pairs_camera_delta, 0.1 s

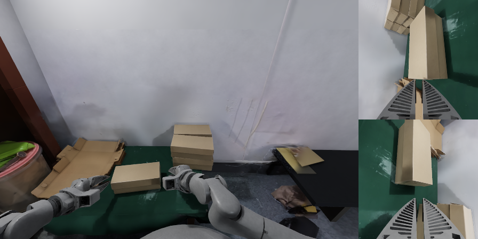R -41 274 737, -40 19 90, -9 -98 17, 14. L -353 293 700, 21 5 98, 7 100 -6, 14. Base. Camera 714, 0 -87 -49

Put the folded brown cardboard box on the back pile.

R: position x=-23 y=+6 z=+25 rotation rx=+0.7 ry=-0.1 rz=-0.2 grip=-1 | L: position x=-16 y=+17 z=+21 rotation rx=-0.1 ry=-0.2 rz=-0.1 grip=-1 | base forward=+0 left=+0 turn_left=+0.0
